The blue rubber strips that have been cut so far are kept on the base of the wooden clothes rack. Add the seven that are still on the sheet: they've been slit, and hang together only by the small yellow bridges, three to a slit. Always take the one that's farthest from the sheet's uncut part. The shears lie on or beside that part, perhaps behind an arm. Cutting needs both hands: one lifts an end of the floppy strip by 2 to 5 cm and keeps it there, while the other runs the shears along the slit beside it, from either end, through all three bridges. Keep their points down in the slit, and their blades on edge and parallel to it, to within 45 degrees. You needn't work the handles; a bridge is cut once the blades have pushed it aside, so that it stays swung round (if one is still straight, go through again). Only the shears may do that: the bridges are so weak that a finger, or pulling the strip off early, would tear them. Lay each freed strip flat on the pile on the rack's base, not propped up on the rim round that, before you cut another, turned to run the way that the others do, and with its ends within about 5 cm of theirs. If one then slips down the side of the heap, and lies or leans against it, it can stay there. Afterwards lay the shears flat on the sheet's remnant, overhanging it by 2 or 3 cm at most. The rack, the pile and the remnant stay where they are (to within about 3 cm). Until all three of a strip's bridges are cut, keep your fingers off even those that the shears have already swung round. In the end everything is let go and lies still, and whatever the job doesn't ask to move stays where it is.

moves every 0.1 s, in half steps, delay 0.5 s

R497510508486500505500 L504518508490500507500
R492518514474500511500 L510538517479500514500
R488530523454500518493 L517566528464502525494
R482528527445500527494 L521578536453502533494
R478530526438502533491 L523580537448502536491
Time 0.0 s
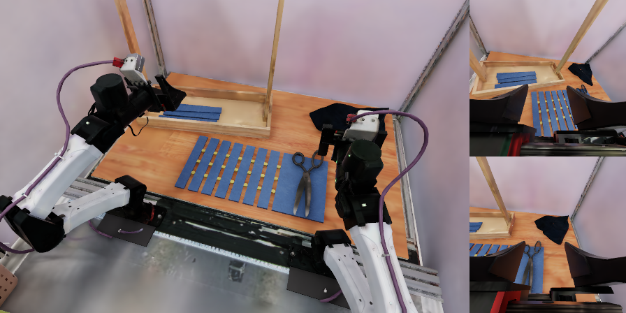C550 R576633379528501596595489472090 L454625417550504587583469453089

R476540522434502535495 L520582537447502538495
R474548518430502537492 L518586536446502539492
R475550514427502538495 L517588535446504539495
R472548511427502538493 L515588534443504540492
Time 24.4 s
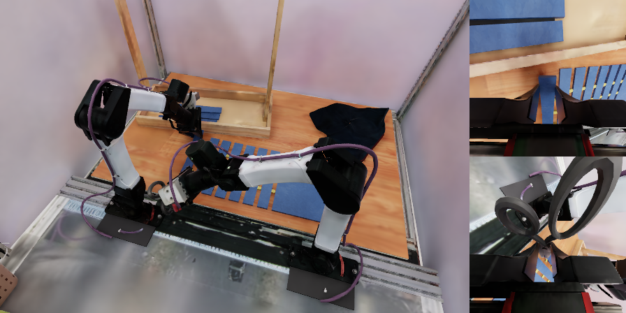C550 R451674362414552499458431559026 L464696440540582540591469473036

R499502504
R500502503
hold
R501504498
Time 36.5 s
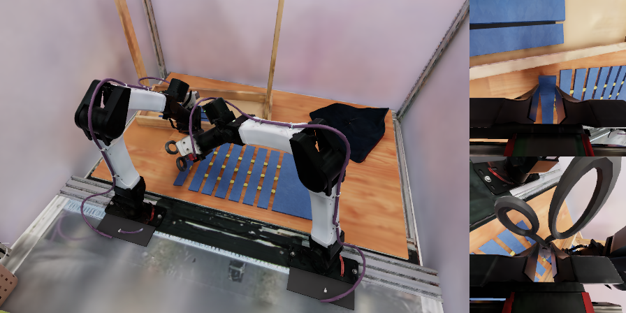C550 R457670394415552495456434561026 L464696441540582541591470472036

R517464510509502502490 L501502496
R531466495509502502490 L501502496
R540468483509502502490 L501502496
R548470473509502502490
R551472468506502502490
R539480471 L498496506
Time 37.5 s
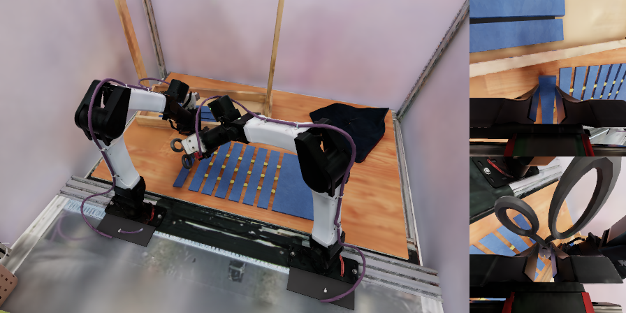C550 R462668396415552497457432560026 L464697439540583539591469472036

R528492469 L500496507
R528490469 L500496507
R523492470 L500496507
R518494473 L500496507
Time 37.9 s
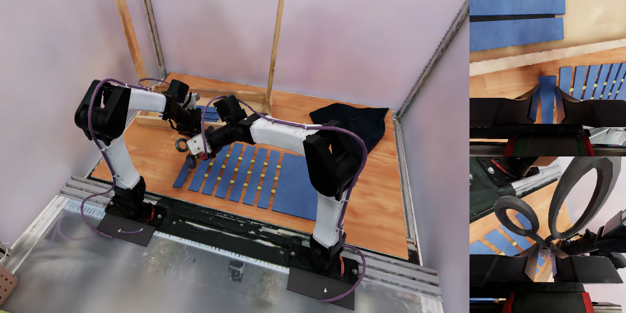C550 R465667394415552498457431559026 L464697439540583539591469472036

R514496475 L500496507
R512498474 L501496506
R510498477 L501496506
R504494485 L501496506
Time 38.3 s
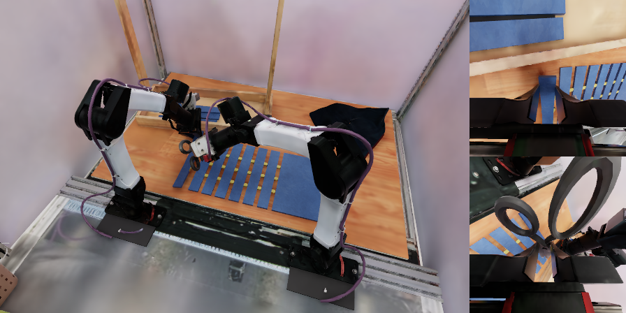C550 R468667393415552499457431559026 L464697439540583539591469472036

R500496493 L501496506
R500502497 L502496504
R500506497 L502496504
R498506499 L502496504
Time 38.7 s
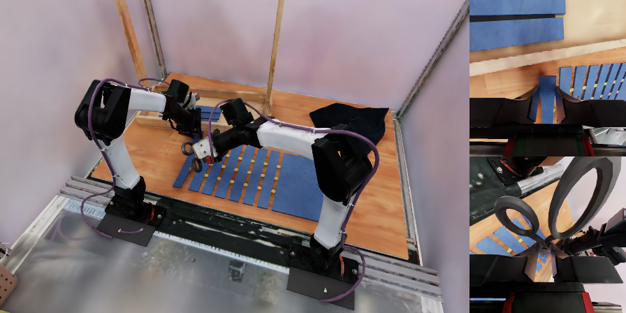C550 R470667391415552499457431559026 L464697439540583539591469472036

R500506500 L500498503
R499504502 L502498501
R500504503
R500504500
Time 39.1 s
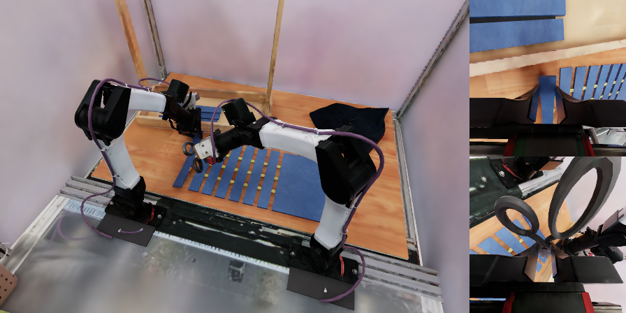C550 R470665390414551499458431558026 L464697439540583540591469472036

R499504502 L486474499501506506490
R500504500 L470450500500512513490
R499504494 L454410501505524526490
R497502488 L439376502510536537490
R497502480 L447362501514544548490
R495498476 L455368494513550557490
R493490472504498501490 L462384487508552563490
R490482473506498502490 L467396481507554568490
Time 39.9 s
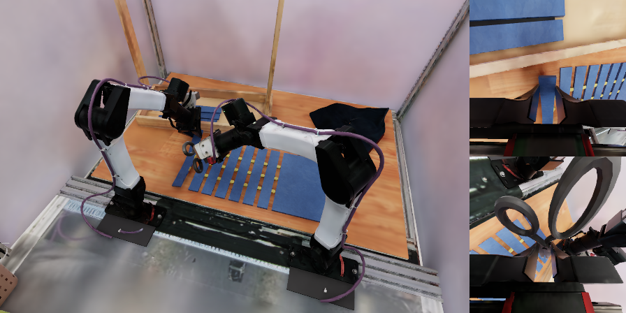C550 R470666390414551498458431559026 L463694440539583539591471470036

R491478471508500503490 L467404481505554571490
R493482470509500502490 L461412486503550572490
R495486464509502502490 L458412489504550575490
R495490464507502500490 L458406493505550574490
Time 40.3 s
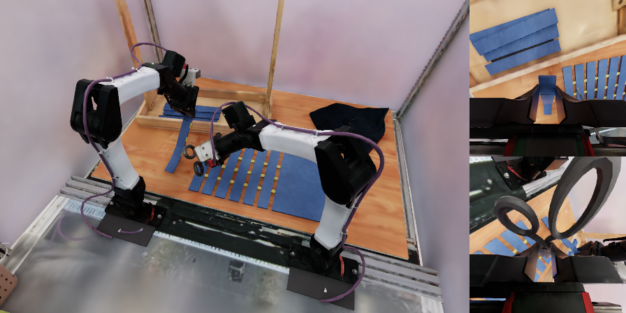C550 R471668388415552497457434561026 L458671447532584545588492453036

R495492466507504500490 L454420495503550577490
R494492471508506499490 L450436497501550578490
R495490474510506500490 L443468500495548581490
R495490474510506500490 L440490503491548583490
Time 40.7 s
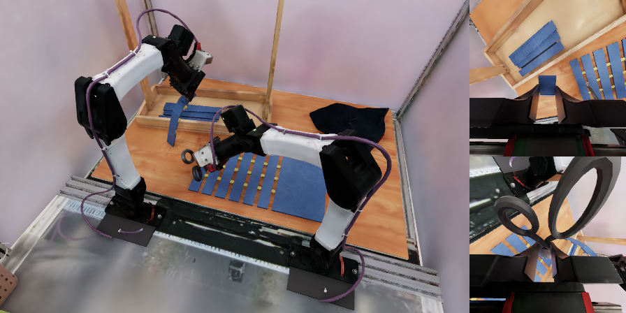C550 R470667382414551495456433560026 L459652449521585548572520433036

R496490475509506502490 L441502509491548583490
R496490475509506502490 L443504513491548583490
R496492475509508502490 L446528515491542573490
R496492475510508503490 L446558515490538567490
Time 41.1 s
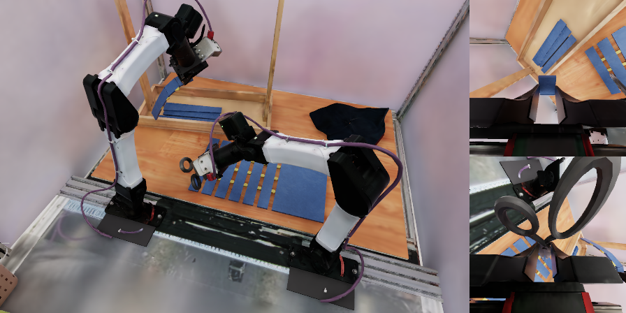C550 R469667375414551493455433559026 L457637451508585552546543422036

R496492482510508503490 L450606510487526550490
R496490489510508503490 L455616507493516532490
R495490496510508503490 L484598515500512510490
R495490496510510503490 L508584526502508497490
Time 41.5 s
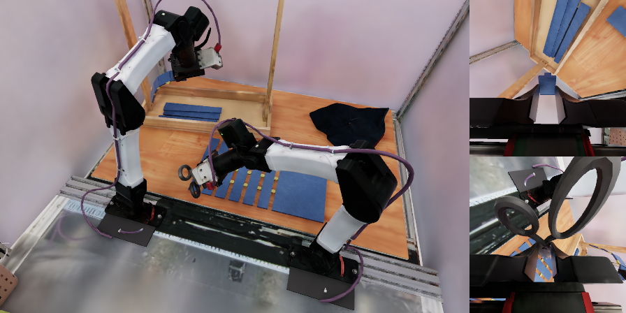C550 R469667368414550492455433559026 L452637454492586551513552415036

R496492495510508503490 L551566538498510483490
R496492492509508502490 L585566540488514476490
R496490502510508503490 L601576538475516474490
R494490511510510503490 L611578535470518470490
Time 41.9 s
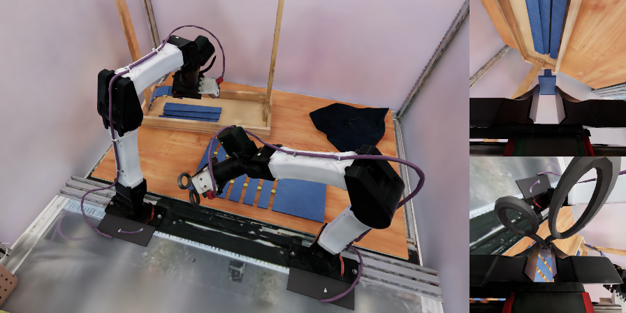C550 R469667362414550491455433558026 L447657453479588542489540409036

R495490516510510503490 L600578530463518465490
R496490519510510503490 L588580526457516463490
R495490516510508503490 L570584520452516464490
R495490516512508501490 L552590514447514468490
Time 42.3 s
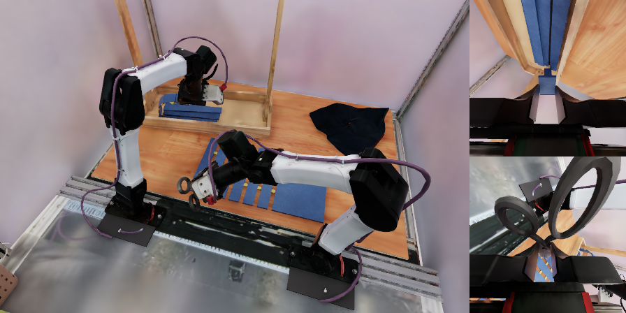C550 R469667359414550490455433558026 L454668459487590541489540409036

R496492515509508502490 L528588499450512477490
R496492512507506500490 L517580488453510483490
R497494508504504501490 L511570476458510489490
R499496504 L509562472462508491490
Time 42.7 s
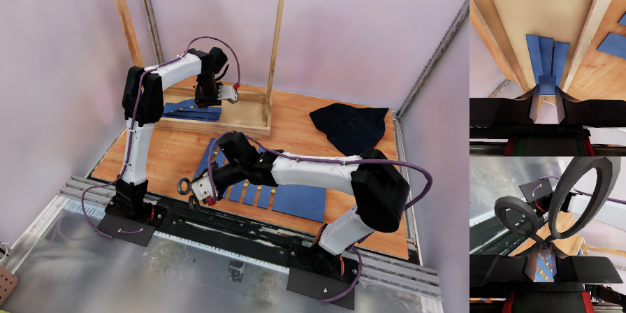C550 R469667359414549491455432558026 L470679467506595530488530405036

R499496502 L503542470470506493490
L497528468475504496490
L494512468481504498490
L493508470483502500490
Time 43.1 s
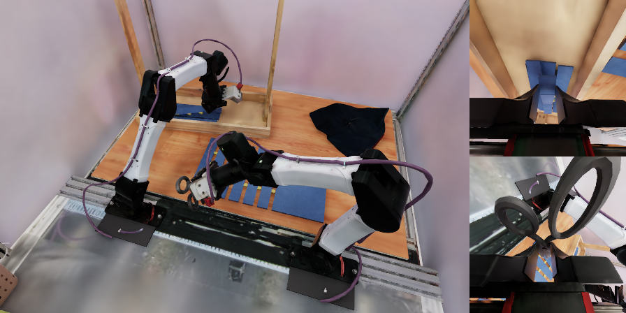C550 R469667360413549495457430557026 L476692472518598513488515402036

L491506471484502498490
L491506471484502498490
L492506474486502499490
L491506478489502502490
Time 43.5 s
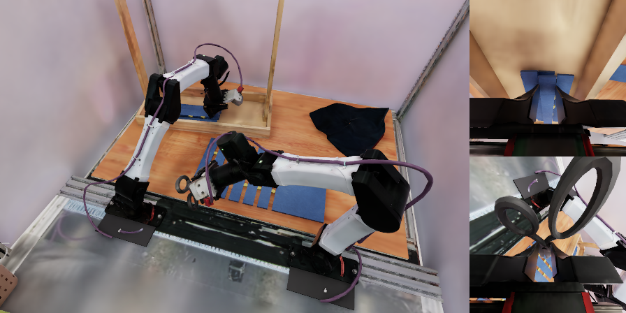C550 R469667361413550497458430557026 L478698472521598505486508401036

L494506485492500501490
L495504494
L497504498
L498504503
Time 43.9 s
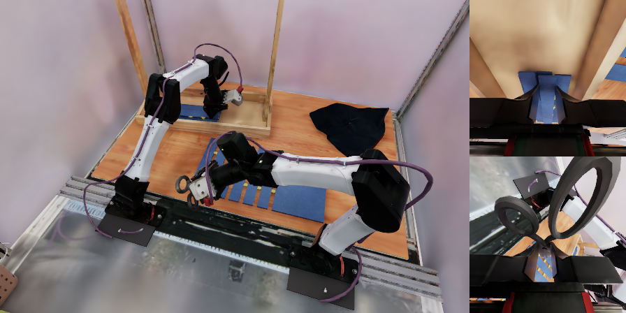C550 R469667361413550497458430557026 L478698471523597502486505401036

L499502504
L499502504
hold
L498498503
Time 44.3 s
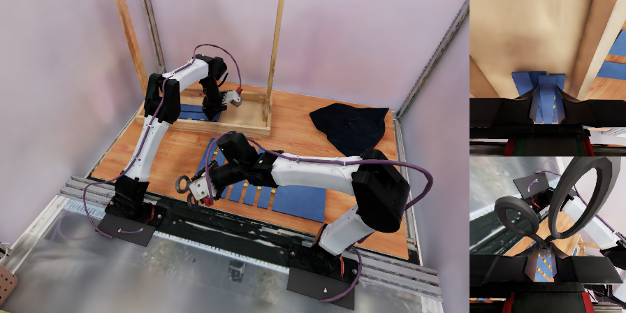C550 R469667361413550497458430557026 L477698468523597497485501401036

hold
hold
hold
hold
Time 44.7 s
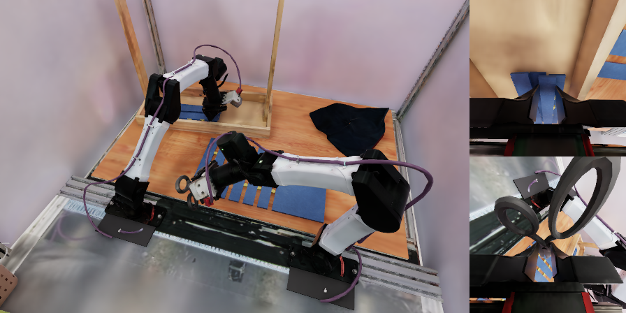C550 R469667361413550497458430557026 L477699468523597497485500401036

hold
hold
L499498502502500501514
L500498503502500501509
L499498502502500501508
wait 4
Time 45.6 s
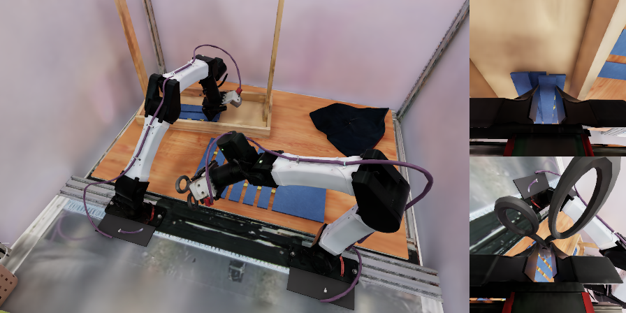C550 R469667361413550497458430557026 L477699469522597497485500401041

L502472497
L502444491
L499404482501492498500
L498378469501486498500
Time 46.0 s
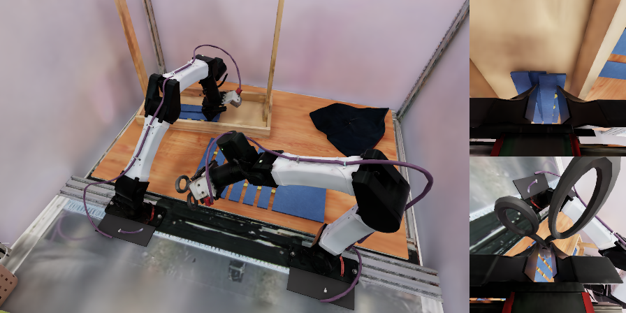C550 R468666361413549496458429557026 L477699469522598497485500401045

L493404450496464502505
L491426438493446502505
L490450433493432502508
L495466436494426501505
L504478448500422500507
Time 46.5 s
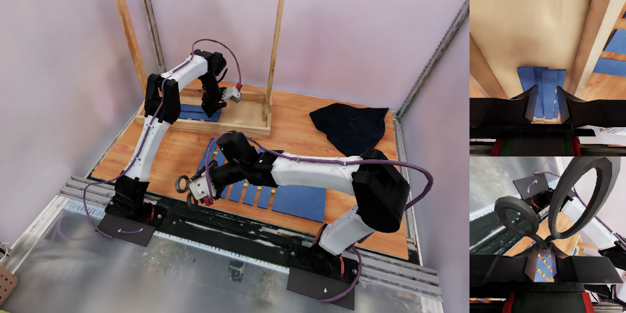C550 R468666361413549496458429557026 L477692469523597499487502401045

L505480456504420498500
L505480459507420498505
L507476460507418498500
L507474463508418496500
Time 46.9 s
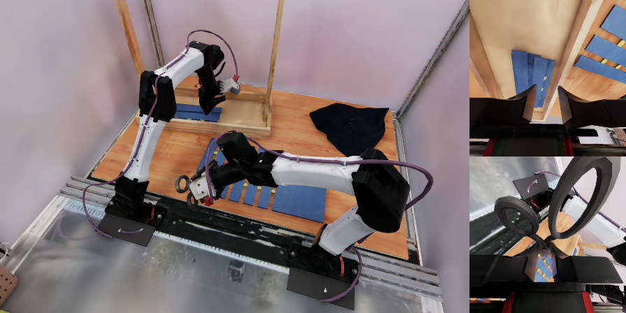C550 R468666361413549496458429557026 L474684462520598500510498401051

L509476462508418496500
L504482458507418498500
L504482458507418498500
L505486459507418498500
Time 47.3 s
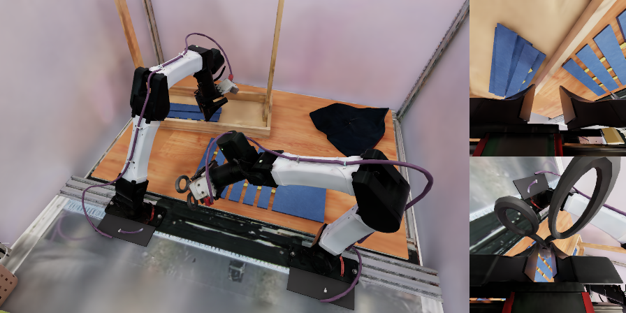C550 R468666361413549496458430557026 L472683453515599504545497411058

L507490458506418499500
R500514500 L522524464506436499500
R500528500 L537556470507452498500
R500542500 L546574482507472498500
